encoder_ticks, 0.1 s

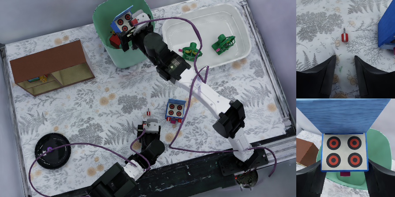R joints 32 125 125 -9 9 5, 566 22 328, 91 38 -17, 38 -93 -5, 72. L joints -63 103 28 43 -41 -20, 256 31 23, 88 -27 -40, -31 -95 -3, 38. Camera 57 88 1387, 22 -6 -97, -27 -96 0
2413,3476,3473,1941,2151,2106,72,1330,3218,2361,2540,1586,1819,38

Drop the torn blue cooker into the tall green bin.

2403,3494,3493,1978,2114,2096,31,1319,3234,2373,2575,1541,1803,37
